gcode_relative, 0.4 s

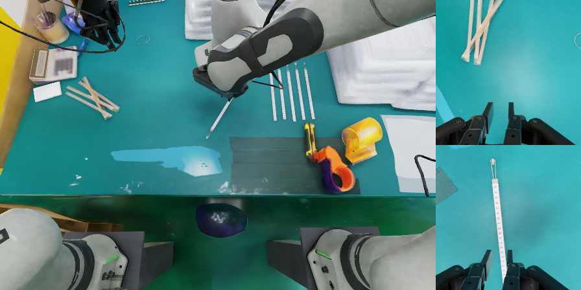R 503 -41 68, -1 1 -100, 58 82 0, 24. L 569 280 235, 1 0 -100, 93 -37 1, 24. Camera 67 -1 704, 37 -1 -93, -2 -100 0

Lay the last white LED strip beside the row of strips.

T1 G91 G1 X-3.2 Y4.1 Z-11.2 A0.3 B0.2 C3.7 S23.7
T2 G91 G1 X0.0 Y0.0 Z0.0 A0.0 B0.0 C0.0 S24.1
